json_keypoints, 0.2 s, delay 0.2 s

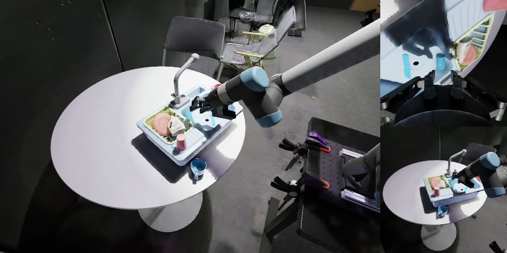R 668 61 129, 67 -4 -74, 59 63 50, 43. Camera 436 586 658, 30 -60 -74, -89 -45 0
{"arm": {"points": [587.4, 66.1, 217.8, 649.0, 41.1, 113.1, 686.4, 80.8, 144.5]}}

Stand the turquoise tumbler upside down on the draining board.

{"arm": {"points": [590.7, 64.6, 205.8, 653.4, 40.7, 101.4, 690.3, 80.5, 133.6]}}
